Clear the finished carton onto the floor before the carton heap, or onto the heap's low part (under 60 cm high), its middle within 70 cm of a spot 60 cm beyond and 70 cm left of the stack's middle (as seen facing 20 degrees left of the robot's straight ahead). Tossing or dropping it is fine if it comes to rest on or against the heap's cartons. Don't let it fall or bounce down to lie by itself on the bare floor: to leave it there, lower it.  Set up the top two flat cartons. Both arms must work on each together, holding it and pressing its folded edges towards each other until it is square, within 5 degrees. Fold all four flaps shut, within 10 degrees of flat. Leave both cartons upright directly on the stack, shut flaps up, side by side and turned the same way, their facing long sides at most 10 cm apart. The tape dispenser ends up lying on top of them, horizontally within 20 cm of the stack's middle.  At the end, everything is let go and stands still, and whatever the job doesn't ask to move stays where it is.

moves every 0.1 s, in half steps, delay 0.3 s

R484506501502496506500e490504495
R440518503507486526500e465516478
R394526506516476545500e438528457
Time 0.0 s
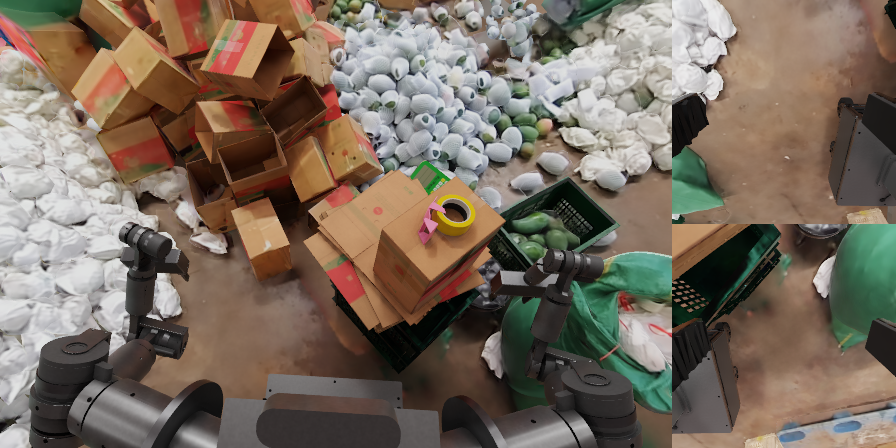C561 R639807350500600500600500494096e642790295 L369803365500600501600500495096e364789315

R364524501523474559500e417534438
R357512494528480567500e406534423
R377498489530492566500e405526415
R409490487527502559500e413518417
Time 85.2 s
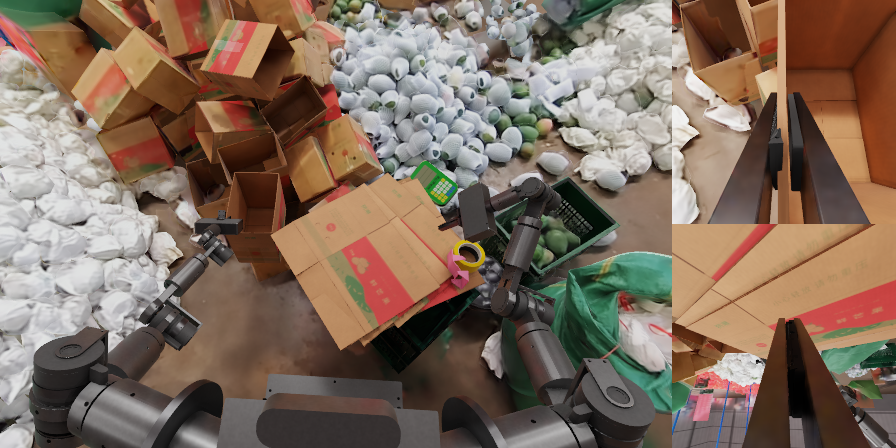C561 R586784402438578501498500400000e620763333 L389863456502573569600500497003e373781328

L500502500
L500504500
L500504500
L500504500
L500504500
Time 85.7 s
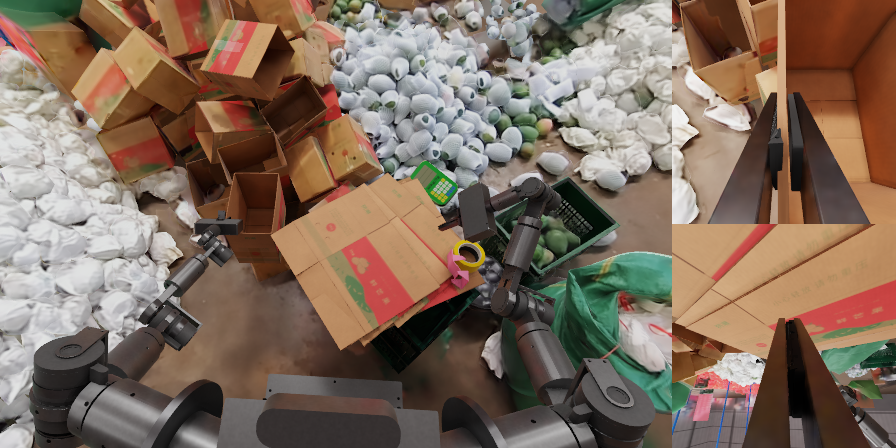C561 R586784402438578501498500400000e620763333 L389863455502573568600500498003e373781328

L502504500
L502504500
L502504502
L500504502
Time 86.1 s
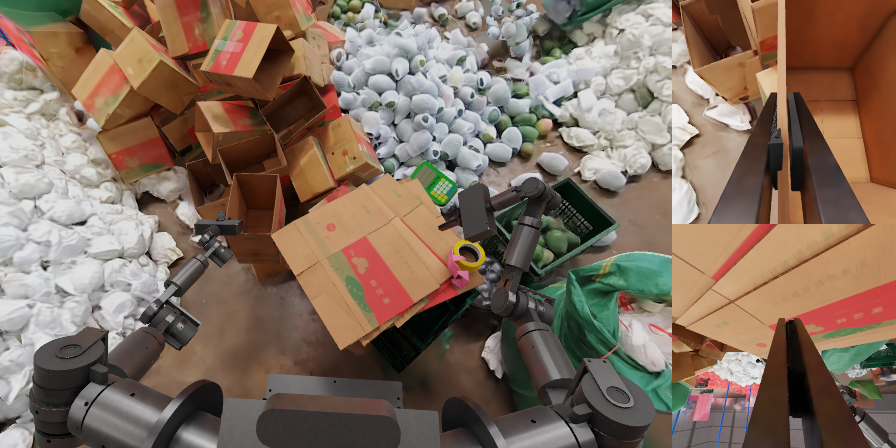C561 R586784402438578501498500400000e620763333 L389864455502573568600500498003e374781328

L500504500
L502504500
hold
L502502500
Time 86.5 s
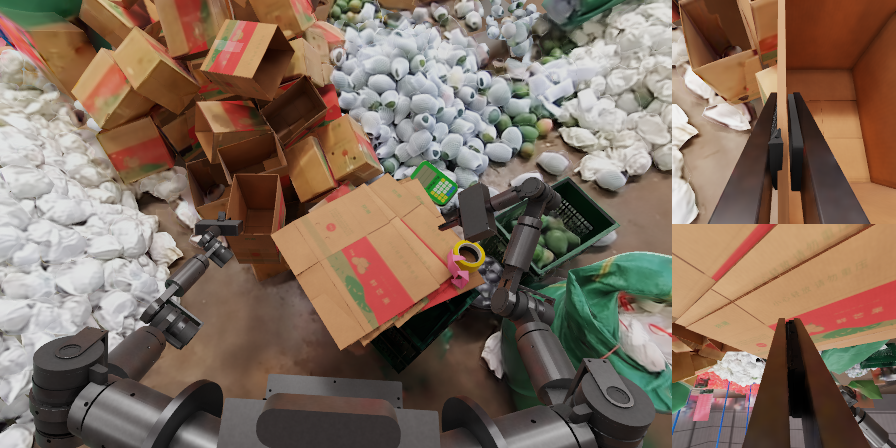C561 R586784402438578501498500400000e620763333 L389865455502573568600500498003e374781328

L500504500
L500506500
L502504500
L502504500
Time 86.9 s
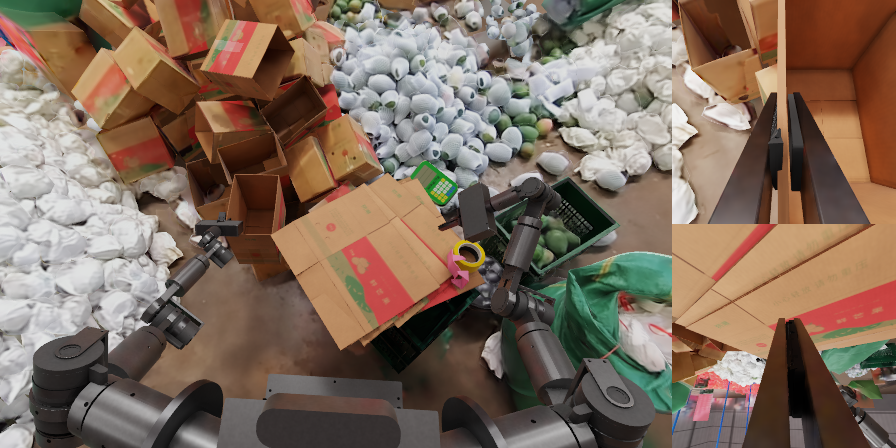C561 R586784402438578501498500400000e620763333 L389866455502573568600500498003e375780329

hold
L500504500
L500504502
L502504500
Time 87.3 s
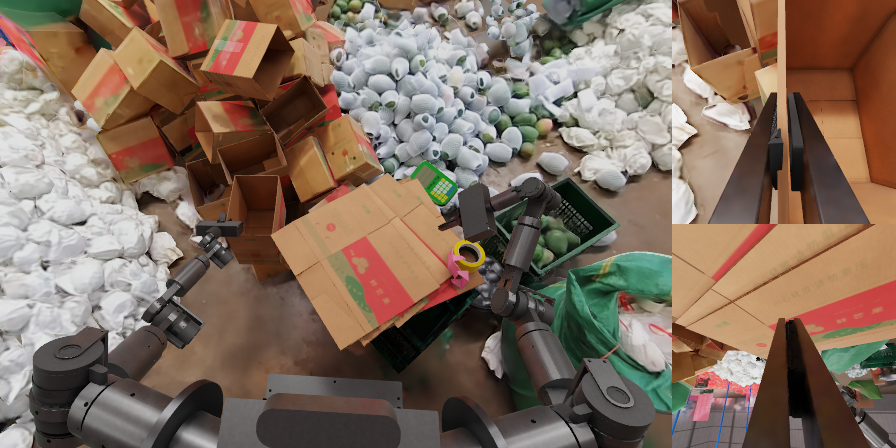C561 R586784402438578501498500400000e620763333 L389867455502573568600500498003e375780329

L502504500
L502504500
L502504500
L500500500
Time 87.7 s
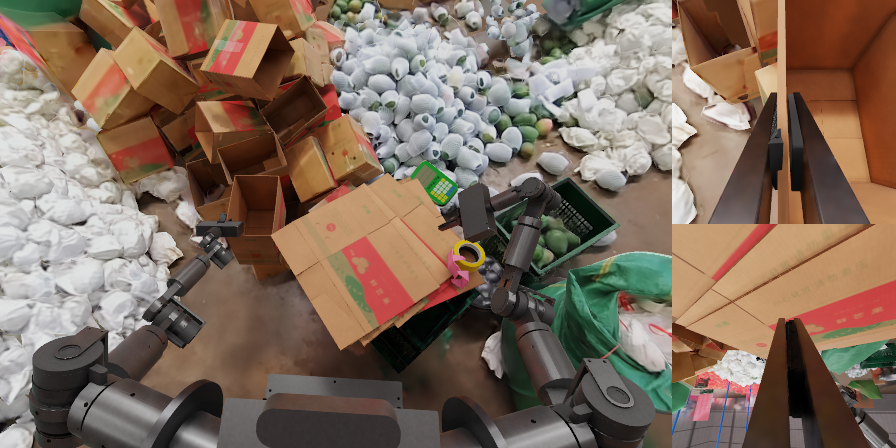C561 R586784402438578501498500400000e620763333 L389868455502573569600500498003e376780329

L500500500
hold
L500500498
L500498498
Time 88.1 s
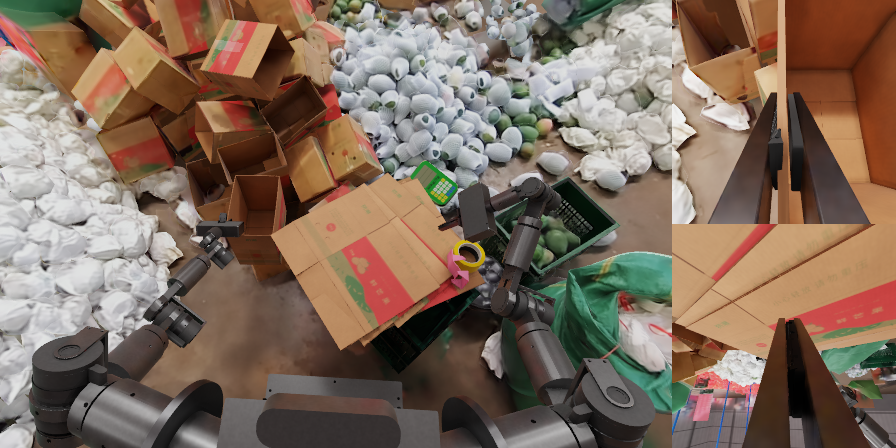C561 R586784402438578501498500400000e620763333 L389868456502573569600500498003e376780330

hold
L500500498500500500538
L500500500500500500538
L500500500500500500515
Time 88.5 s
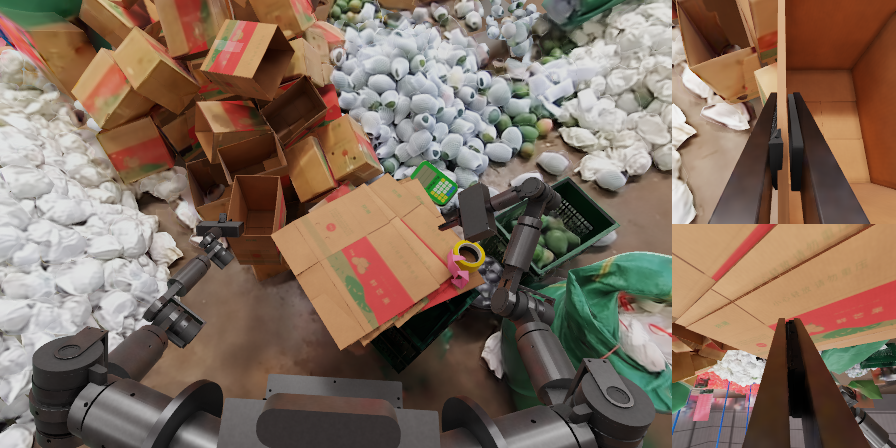C561 R586784402438578501498500400000e620763333 L389868455502573569600500498014e376780329

hold
hold
hold
L501460478
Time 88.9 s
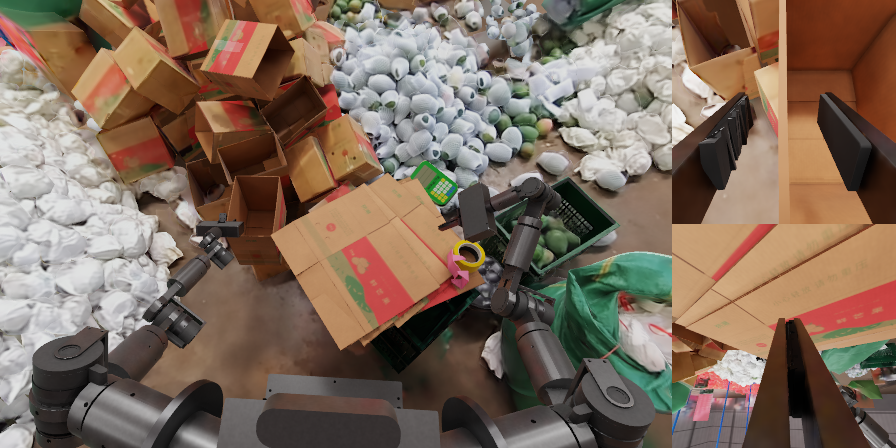C561 R586784402438578501498500400000e620763333 L389867455502573569600500498040e374781327

L500418458
L495416446
L497418442
L497422436
L498424432
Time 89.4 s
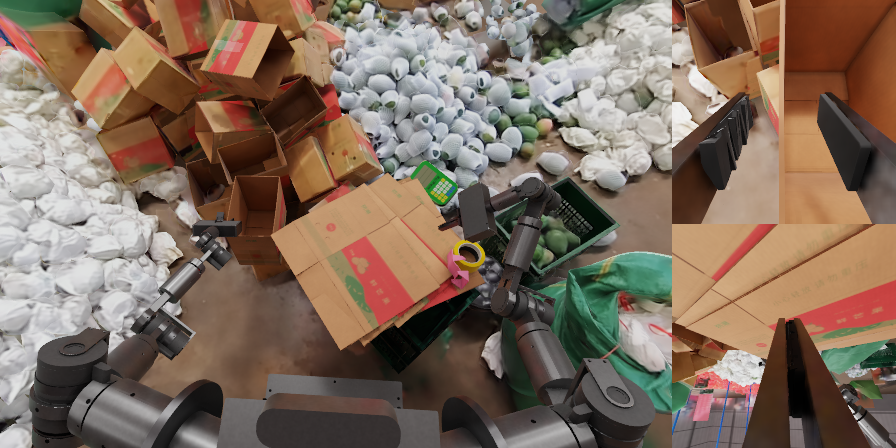C561 R586784402438578501498500400000e620763333 L389853448502573569600500498040e364786319

L498426432
L498426432
L498426432
L498426432
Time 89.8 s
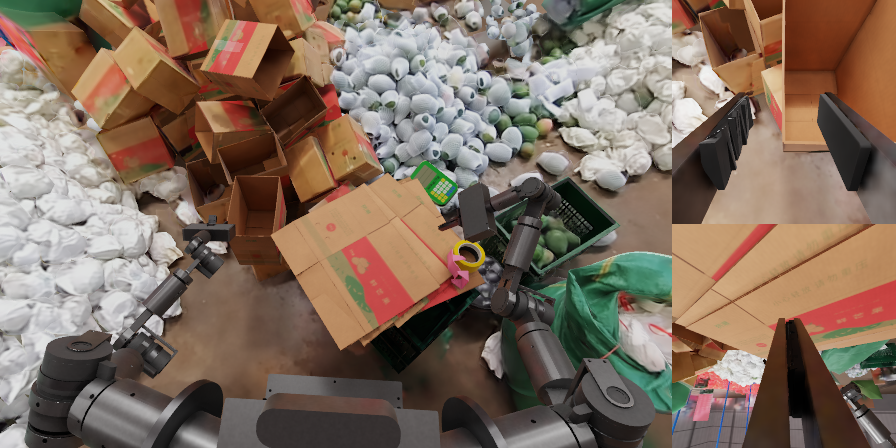C561 R586784402438578501498500400000e620763333 L389836433502573569600500498040e354790309

L500426432
L500424432
L498424434
L498424434
